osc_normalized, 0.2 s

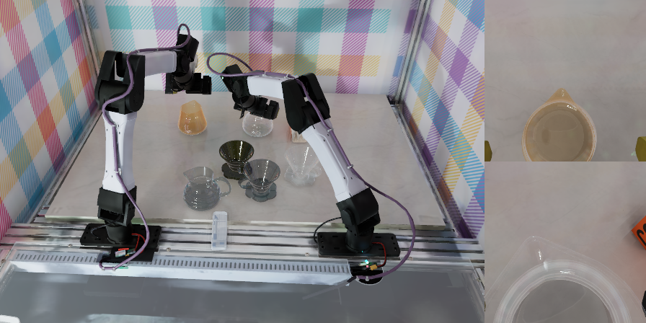R 526 -46 80, 67 -31 -67, -41 -91 1, 93. L 507 186 159, 66 -1 -76, 0 -100 1, 92. Camera -695 -44 843, 77 4 -63, 5 -100 0

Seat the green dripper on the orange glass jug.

[-0.033, 0.005, 0.115, 0.000, 0.000, 0.000, -0.99, 0.000, 0.000, 0.000, 0.000, 0.000, 0.000, -1.00]
